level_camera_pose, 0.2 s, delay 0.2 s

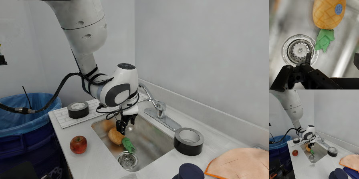R -36 465 643, -2 98 22, 55 -17 82, 78. Camera 455, 0 37 93, 100 1 0
R491616411498598522555483582078

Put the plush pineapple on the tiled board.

R490630415499598520555484582078
